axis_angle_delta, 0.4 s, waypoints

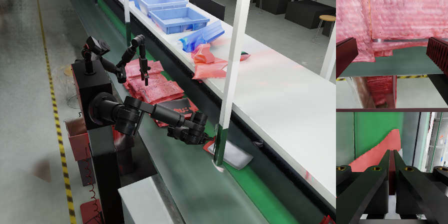R 629 -200 32, 87 15 -47, 46 7 88, 0. L 381 452 176, 2 -3 -100, -2 -100 3, 86. Camera -217 -1515 1303, 31 77 -56, 93 -37 0

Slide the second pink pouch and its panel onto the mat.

right position: 0.1 -0.2 -0.4; rotation: -0.54 -0.75 -0.37 0.4
left rotation: 0.73 -0.47 0.50 0.1
